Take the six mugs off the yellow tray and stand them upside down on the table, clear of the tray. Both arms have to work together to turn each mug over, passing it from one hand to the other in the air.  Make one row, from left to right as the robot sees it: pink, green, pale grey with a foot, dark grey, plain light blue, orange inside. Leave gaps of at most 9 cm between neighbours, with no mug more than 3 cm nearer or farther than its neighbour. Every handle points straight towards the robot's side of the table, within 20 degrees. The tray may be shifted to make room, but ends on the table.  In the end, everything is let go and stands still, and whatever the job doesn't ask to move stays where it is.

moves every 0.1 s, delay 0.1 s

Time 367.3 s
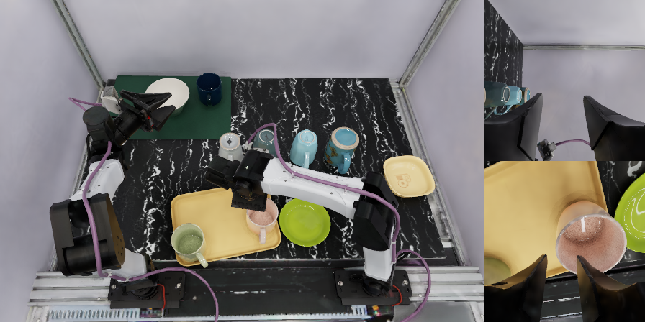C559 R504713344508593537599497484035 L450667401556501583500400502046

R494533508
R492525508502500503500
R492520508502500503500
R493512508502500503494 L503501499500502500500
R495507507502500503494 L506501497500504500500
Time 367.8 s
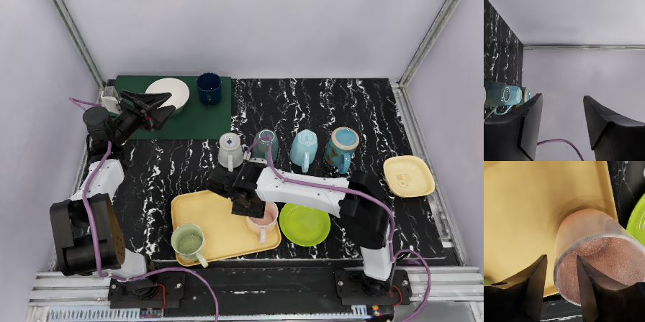C559 R504724344509593536599497484035 L450667401556501583500400502046

R497503506501500502495 L511502495500506500500
R498501506 L514503493499508500500
R499500506501500501470 L517504491499510500500
R499500505501500501471 L520505489499511500500
R498500504501499501482 L521506488499513500500
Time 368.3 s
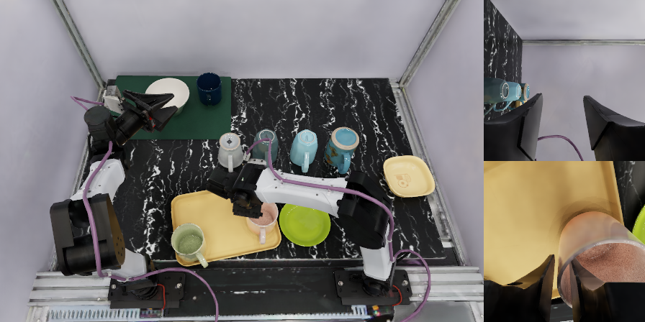C559 R503725344508593537599498484013 L452667400560501580500400501046

R500500503501499500493 L522507487499513500500
R500500503501499500493 L524509486499514500500
R500500503501500500493 L525511485498515500500
R500495503 L527513484498516500500
R500489503 L527515484497517500500
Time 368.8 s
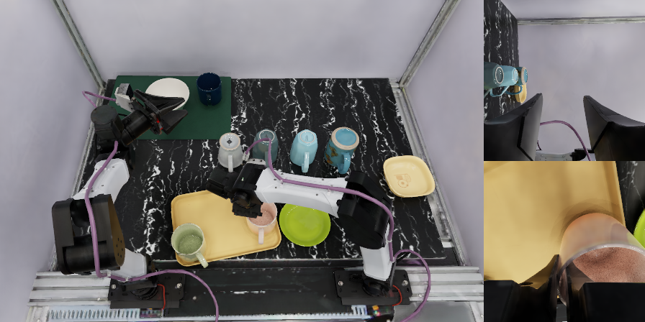C559 R503725345507593537599498485008 L460666395570500571500400499046

R500476503 L527517484496517500500
R500464503 L526517484496517500500
R496449513501502508493 L524516484496516500500
R494441520501504515493 L523515484496515500500
R495440532501506524493 L521514485496514500500
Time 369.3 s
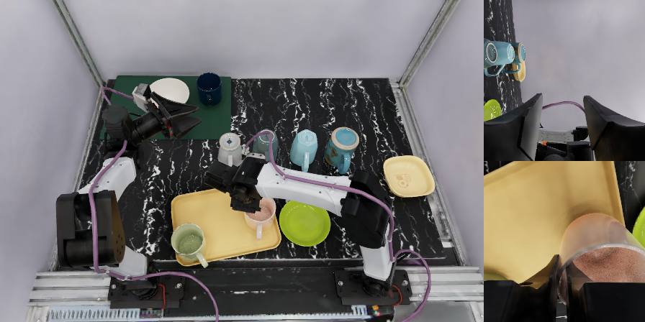C559 R501720347505593537599501483008 L470668390582500558500400499046

R493433540502507532493 L519513486497513500500
R488427545505506538493 L517514488497512500500
R483425547508505543493 L516514489496512500500
R483428546510503543493 L515513490496511500500
R485432545511503543493 L514512490496510500500
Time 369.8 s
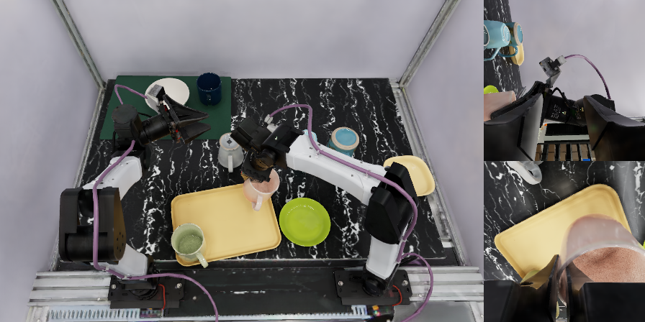C559 R502705365482590539590531470008 L476669386589500546500400499046

R489429546512502544493 L512510492496509500500
R492424548514502546493 L510509493497508500500
R496418548516501548493 L507509496496506500500
R499412549518501549493 L505509498496504500500
R497410545518499550493 L503508499496503500500
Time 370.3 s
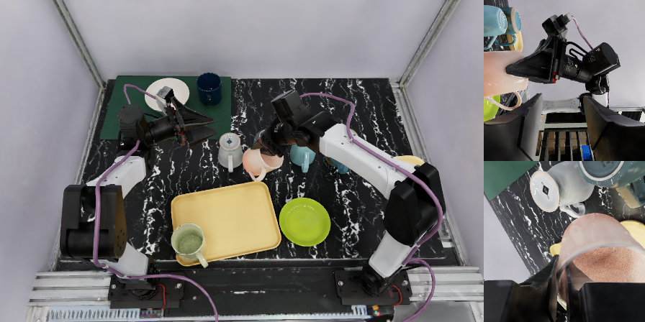C559 R507695384454576547568564463008 L480670383592500540500400499046

R494407542519498550493 L503507500496503500500
R485408534520495549493 L502508500496503500500
R477408528521494548493 L502507500496503500500
R467415520520493544493 L502506500497502500500
R461425515518492540493 L502503500
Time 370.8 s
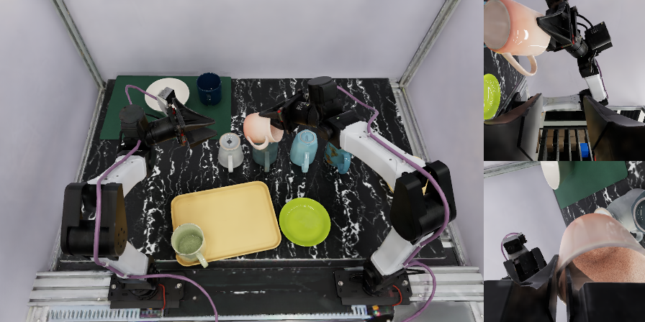C559 R510681402432544559530590467008 L480672383592501538500400500046

R462438510515493533493
R464445504513495529493
R472447497512495523493
R480448493512495518493
R488449493511496514493
